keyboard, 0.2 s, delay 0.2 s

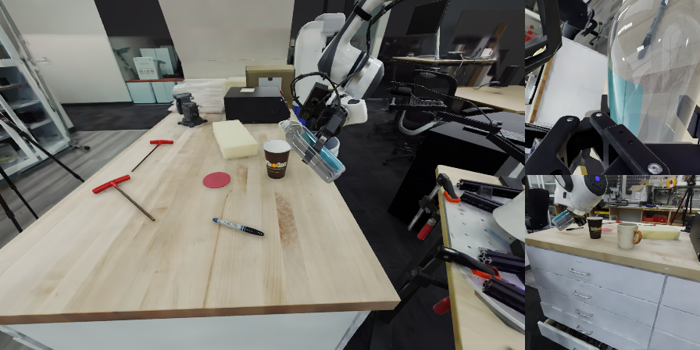R 128 246 457, -53 36 -77, -20 82 53, 66. Camera 364, -1 56 83, 100 1 0

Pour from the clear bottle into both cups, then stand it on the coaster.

> a2 r2 i4 q1 j5 x40
